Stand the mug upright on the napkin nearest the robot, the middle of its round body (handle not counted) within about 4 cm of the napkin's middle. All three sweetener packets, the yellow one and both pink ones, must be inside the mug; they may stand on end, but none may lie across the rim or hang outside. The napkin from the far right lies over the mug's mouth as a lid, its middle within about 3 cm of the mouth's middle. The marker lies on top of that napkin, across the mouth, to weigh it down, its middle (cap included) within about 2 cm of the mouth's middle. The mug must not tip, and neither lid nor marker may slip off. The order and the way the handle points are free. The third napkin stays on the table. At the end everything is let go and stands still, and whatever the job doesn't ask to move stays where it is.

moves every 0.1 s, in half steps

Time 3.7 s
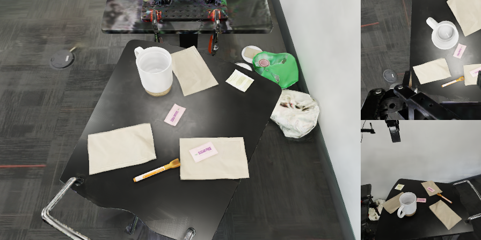C563 R483546352478597496596521481088e508468474

R504522499501500497495
R507544497500500496495
R514584492502500488487
R521616487500500485491
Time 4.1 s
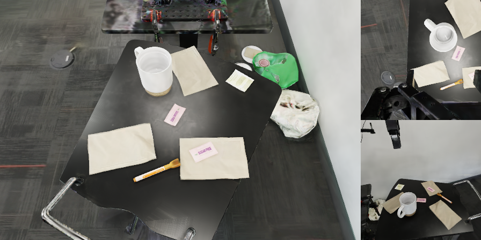C563 R485552352480598497596520482078e508468472

R523638487502502482483
R525648486501500480491
R526652485501500480483
R526650485500500478491
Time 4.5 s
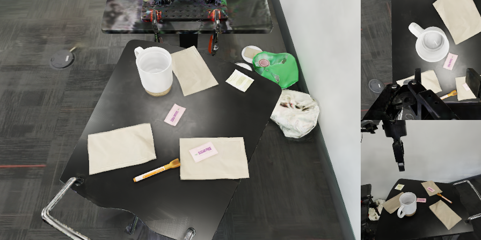C563 R488574350488599499598511481062e506467463

R526644485501500480482
R525638486501500480487
R520612486500498485487
R516590487499498487494
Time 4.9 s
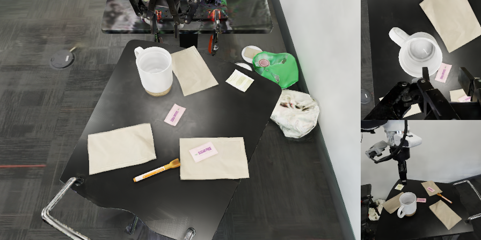C563 R491593349497600501598503481044e504467451

R510554487499498492500
R507526491498498494500
R503506492
R501496493
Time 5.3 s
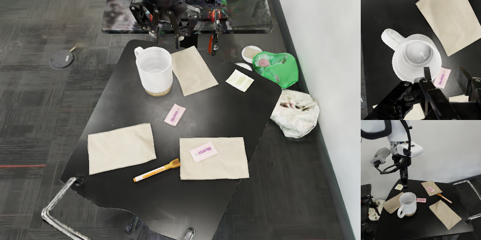C563 R492599349499600502598502481042e503467446

R501494493
R501494493
R502494495
R501496497
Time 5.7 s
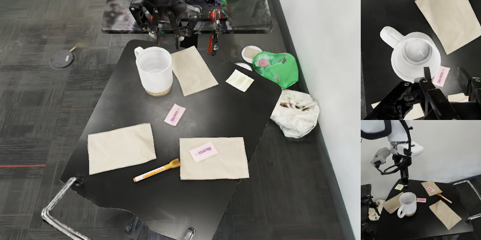C563 R492599348500600500598501481042e503467446

R502496499
hold
hold
hold
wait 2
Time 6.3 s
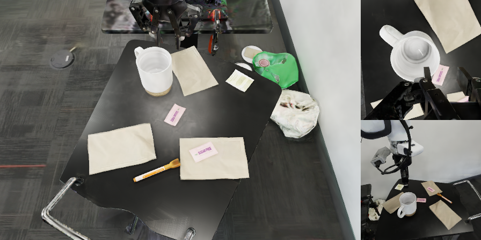C563 R492598348500600500598500482042e503467446

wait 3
R499526503
R501552502
R500590500
R499622498
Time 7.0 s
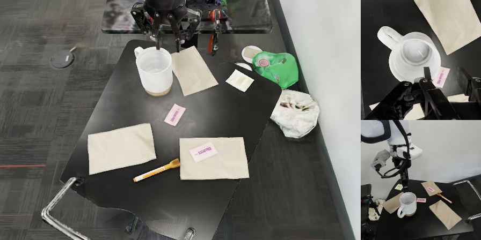C563 R493603348500600499598500482042e503468443

R499626496
R499618496
R499582492
R499550492
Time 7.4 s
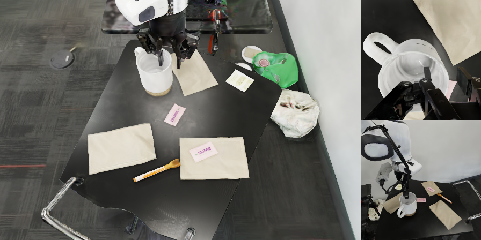C563 R493617349500600500598500481042e502470433

R498524490
R499510487
R499508487
R498508490
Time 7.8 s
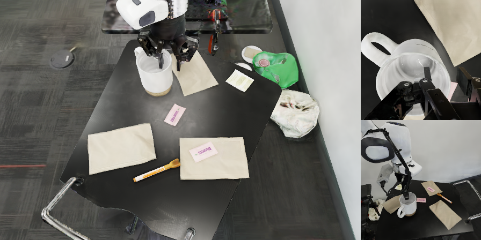C563 R493619349500600500598500481042e502471431

R499510492
R500510494
R500508496
R499506498
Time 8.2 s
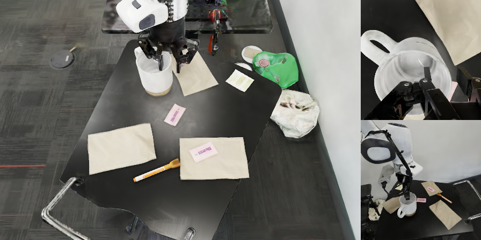C563 R492620348500600500598500482042e502472429

hold
hold
hold
hold
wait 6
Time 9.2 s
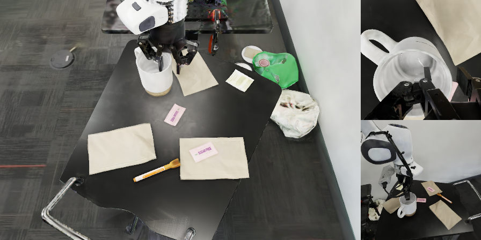C563 R492620348500600500598500482042e502472429

R501496502500500500460
R501496502500500500460
R501496502500500500461
R501496502500500500472
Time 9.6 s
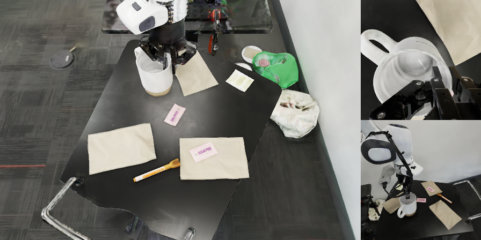C563 R492620348500600500598500482014e502472429

R501496502500500500482
R501498502500500500491
R501498502500500500491
R501498502500500500491
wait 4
R501480502
R501462502
R499448503
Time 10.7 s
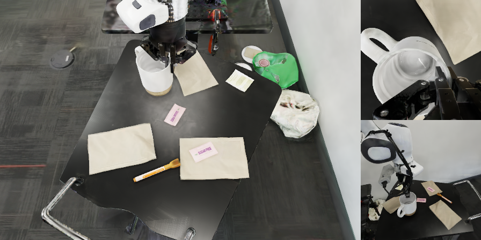C563 R493619347500600500598500482009e502471430

R499438503
R497448503
R497464503
R498480505
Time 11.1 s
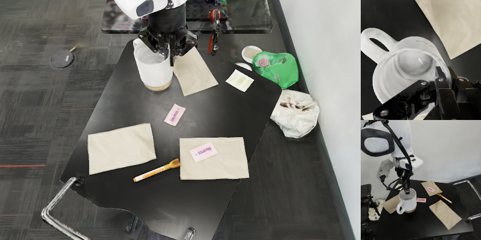C563 R493613347500600499598500482009e502470435

R498492505
R498496505
R496496501
R497496499
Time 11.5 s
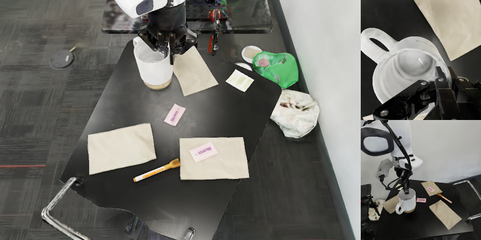C563 R493612348500600500598500482009e502469436

R499496498
R499496496
R499496496
hold
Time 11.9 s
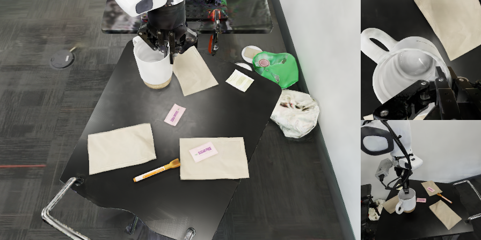C563 R493612348500600500598500482009e502469436

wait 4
R517502510
R537502522
R566502541
R590500559
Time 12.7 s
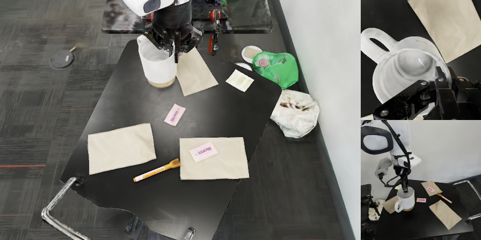C563 R497612350500600501598500482009e503469438

R605500570
R610498577
R589512568
R569528554496504500491
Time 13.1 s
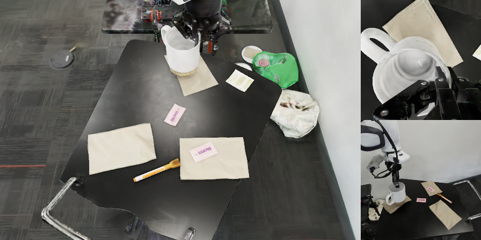C563 R512612359499600503599501483009e506468443

R542544535493504499491
R523556519493504499491
R512548508495504498491
R509536501
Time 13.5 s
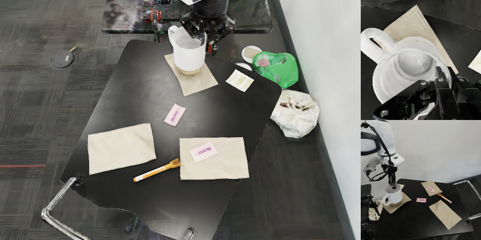C563 R515617363499600502598501482009e507468442

R507526497
R506516493
R506512493
R506512493
